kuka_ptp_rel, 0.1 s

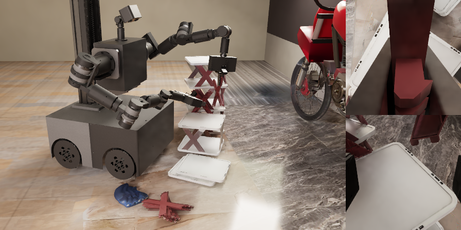R joints 151 -97 -7 73 5 -23 -112, 411 181 355, 40 84 -37, 89 -45 -8, 59. L joints -35 108 125 -25 134 106 49, 513 241 464, -5 -11 -99, -80 -59 11, 6. Camera 946 -1667 973, -34 88 -34, 93 36 0

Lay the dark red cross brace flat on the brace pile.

R: PTP_REL {A1 0.13, A2 0.58, A3 1.96, A4 1.87, A5 1.31, A6 -1.93, A7 -2.32}
R: GRIP(58.6)
L: PTP_REL {A1 -2.27, A2 -0.06, A3 -0.58, A4 -2.23, A5 -1.44, A6 -0.39, A7 -2.27}
L: GRIP(0.0)
